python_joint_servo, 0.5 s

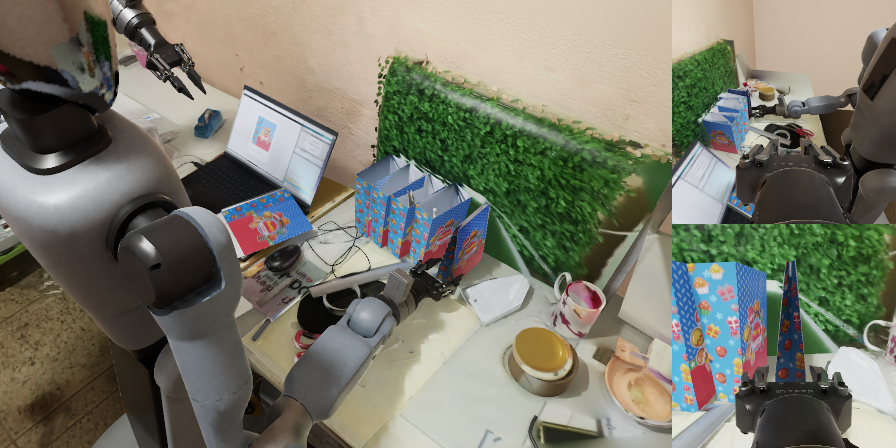R joints -71 66 24 94 26 -3 13, 566 -338 45, 96 -9 -25, -10 -100 0, 63. L joints 113 -1 -95 -106 -62 21 82, 334 209 406, -1 -87 -50, -100 -2 6, 32. Camera -171 -617 957, 53 46 -72, 65 -76 0
right.servo_j([-1.237, 1.151, 0.423, 1.649, 0.449, -0.055, 0.229])
right.gripper.move(0.063)
left.servo_j([1.965, -0.017, -1.662, -1.850, -1.089, 0.375, 1.439])
left.gripper.move(0.032)

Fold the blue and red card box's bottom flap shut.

right.servo_j([-1.458, 1.124, 0.482, 1.870, 0.455, -0.056, 0.272])
